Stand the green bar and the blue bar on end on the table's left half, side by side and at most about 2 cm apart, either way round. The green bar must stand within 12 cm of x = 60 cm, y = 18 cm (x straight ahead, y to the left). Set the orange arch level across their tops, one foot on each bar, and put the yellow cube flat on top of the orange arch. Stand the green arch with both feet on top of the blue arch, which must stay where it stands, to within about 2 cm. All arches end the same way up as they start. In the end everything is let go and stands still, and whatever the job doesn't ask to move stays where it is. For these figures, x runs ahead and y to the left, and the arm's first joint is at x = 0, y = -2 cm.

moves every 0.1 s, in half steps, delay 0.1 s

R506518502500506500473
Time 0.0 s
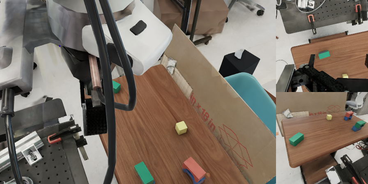C550 R483588307485599502478495597084e378506279

R514538503498512498473
R526572507498528498476
R537602510496542496485
R543624512496558496494
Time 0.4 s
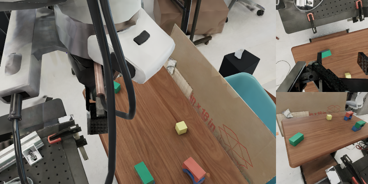C550 R486595308487599502487496599057e381505281

R547634511496568494500
R547634513496578494500
R545632514494582492500
R545628514494586492500
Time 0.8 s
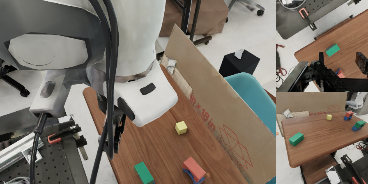C550 R493612309490600502516499599057e389505284

R543626514494586492500
R545628514496586492500
R545630514496584492500
R545634512496582494500
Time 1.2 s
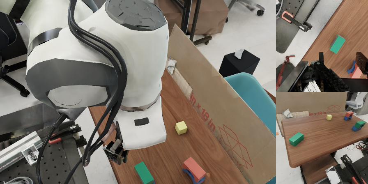C550 R500633312497600502559501581057e403507288

R545640510496578494500
R540636508496564496500
R536630504496550496500
R528606502496532498500
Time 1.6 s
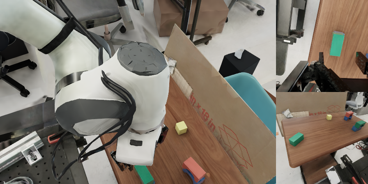C550 R505653313499600501583500556057e417511292

R524584503496518498500
R518550503498510498500
R514524503498506498500
R510506501
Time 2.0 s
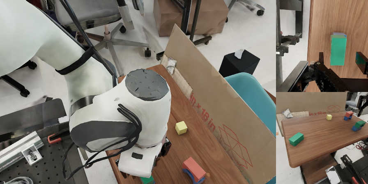C550 R507664313499600500586501551057e427516295

R508496502
R506494502
R504496502
hold
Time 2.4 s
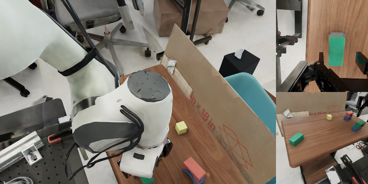C550 R508664313500600500587500550057e428516295

hold
hold
hold
hold
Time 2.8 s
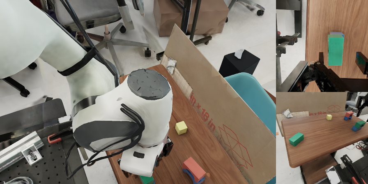C550 R508664314500600500587500549057e428517295

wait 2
R498516498
R496534498
R494548498
R492558496
R492548496
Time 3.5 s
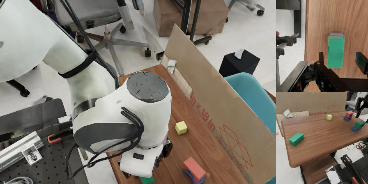C550 R508667314500600500587500549057e429517296

R494532498
R498516498
R500506500
R500504500500502500460
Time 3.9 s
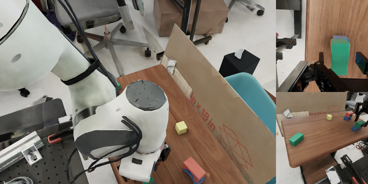C550 R507672314500600499587500549057e432520297

R500504500500502500460
R500504500500502500460
R500504500500502500460
R500504500500500500466
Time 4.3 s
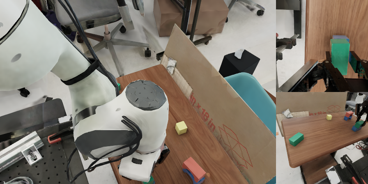C550 R507672314500600499587500549030e432520297

R498504500500500500471
R498504500500500500471
R498504500500500500471
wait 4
R500484500
R500464500
R511448513
R520430527
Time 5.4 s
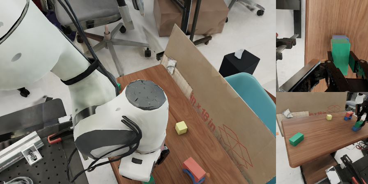C550 R508671314501600499587500549029e432519297

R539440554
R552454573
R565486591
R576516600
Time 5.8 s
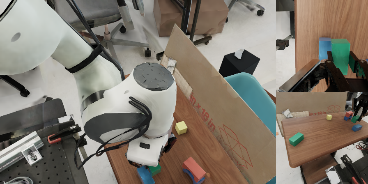C550 R513666321502600500587498549029e432520299

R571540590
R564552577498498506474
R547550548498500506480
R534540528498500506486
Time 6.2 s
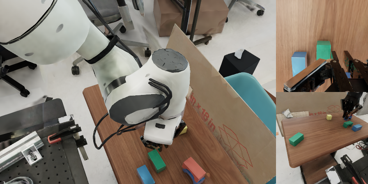C550 R522672335502600499587499550008e439527305

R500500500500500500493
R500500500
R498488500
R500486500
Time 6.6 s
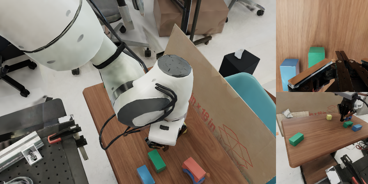C550 R523676336502600499587499550000e442531307

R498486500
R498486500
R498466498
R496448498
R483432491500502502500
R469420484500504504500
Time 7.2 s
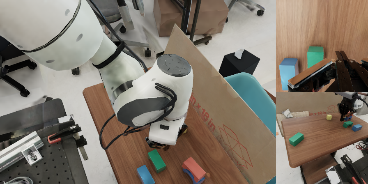C550 R524674336503600500587498550000e441529307

R446434473498506506540
R430450464500506508540
R434480468500506508540
R446504473500504506540
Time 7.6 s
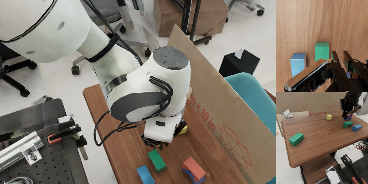C550 R520669334502600499588499548017e438525305

R465504484500502504536
R481498491502502502527
R492490496502502500518
R496486498502502500510
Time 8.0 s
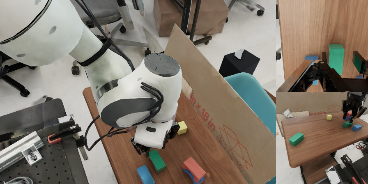C550 R515672331500600498588501547056e436524305

R498484498
R498484498
R498484498
R496486498
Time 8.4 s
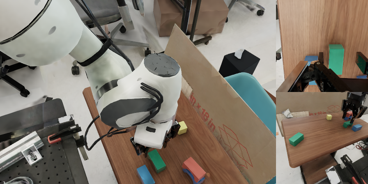C550 R515671331500600499588501547057e436524304

R494490496
R494494496
R494498496
R498500498
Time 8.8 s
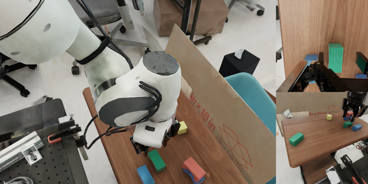C550 R515670331500600499589500546057e435523304

hold
hold
hold
hold
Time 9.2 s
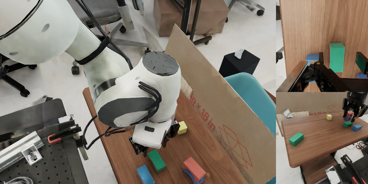C550 R514670331500600499589501546057e435523304

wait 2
R502522502
R504542502
R504560502
R506572504
R512560505
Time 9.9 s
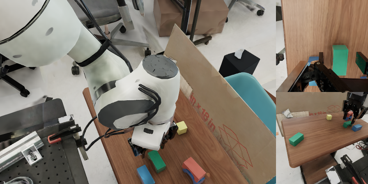C550 R513673331498600499589502546057e436524304

R514544505
R518528505
R518516505
R516512505502498496460
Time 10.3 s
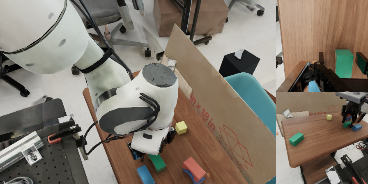C550 R513678331498600499589503546057e439527306

R514512505502498496460
R512514503502500498460
R508512504500500498460
R504508502500500500465
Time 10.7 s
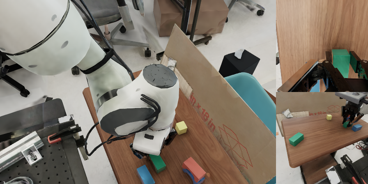C550 R514679331499600499589501546030e440528306

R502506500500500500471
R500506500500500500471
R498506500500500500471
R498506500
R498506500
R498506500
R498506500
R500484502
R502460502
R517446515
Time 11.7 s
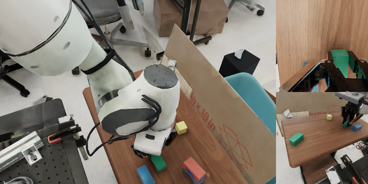C550 R515679331500600500589501546030e440528306

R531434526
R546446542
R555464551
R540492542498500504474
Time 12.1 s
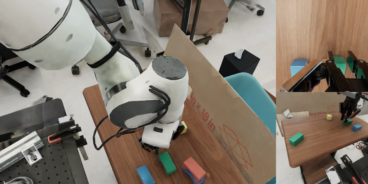C550 R522673336501600501588499547021e441529307

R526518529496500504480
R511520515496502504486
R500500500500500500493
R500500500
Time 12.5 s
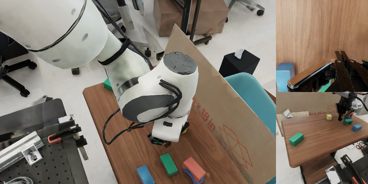C550 R525678339500600501588500548000e444532308

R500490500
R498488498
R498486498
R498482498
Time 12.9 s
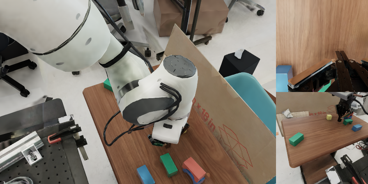C550 R525679339500600501588499548000e444533309

R498482498
R498482498
R496462498
R496444496
R485428487492500498500
R471422474484500497500
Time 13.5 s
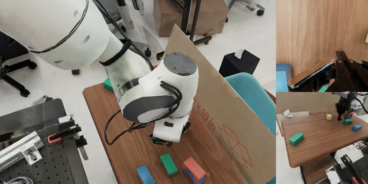C550 R527674340502600502588497548000e442531309

R449426453467500490540
R433432440453504483540
R420446430445506477540
R412458429440508473540
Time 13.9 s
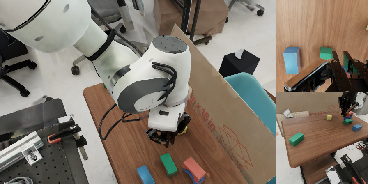C550 R523666333510598484587500550021e434525312

R414470423442508471535
R419476418444508471526
R432490422457508474518
R446500427465506478509
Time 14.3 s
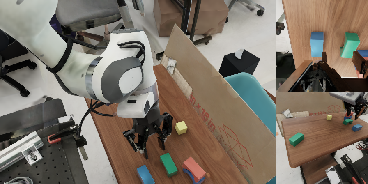C550 R512665323521588457587502548056e426522317

R465514442479506483500
R484526455487504489500
R496520470492504492500
R505512484496502492500
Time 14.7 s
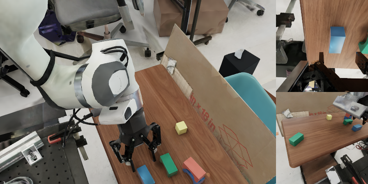C550 R507668316524583449589503546057e423522320

R508504494498500492500
R510498497498500492500
R510496499498500492500
R508494500498500492500
